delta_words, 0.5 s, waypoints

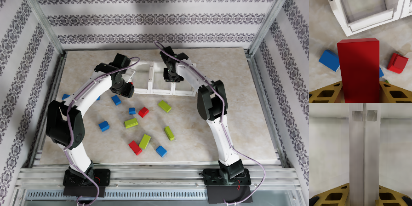R 91 902 657, 5 94 33, 100 -3 -7, 16. L -146 819 527, 11 95 28, 92 0 -38, 32. Camera 960, -1 87 49, 100 1 0

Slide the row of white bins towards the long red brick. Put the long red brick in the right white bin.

R left 22 up 1 near 7 tipnear 1 ccw 3 tipleft 1 close 15 L close 32
